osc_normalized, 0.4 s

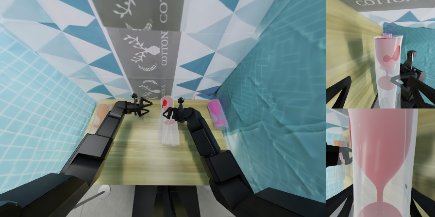R 473 -12 134, 28 66 -70, 7 -74 -67, 82. L 525 118 150, 19 -93 -32, 1 -32 95, 98. Base. Camera 220 25 667, 50 0 -87, 0 -100 0

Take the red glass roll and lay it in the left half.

[0.000, 0.000, 0.000, 0.000, 0.000, 0.000, -0.54, 0.017, -0.107, 0.014, -0.125, -0.002, -0.016, -1.00, 0.000, 0.000, 0.000]
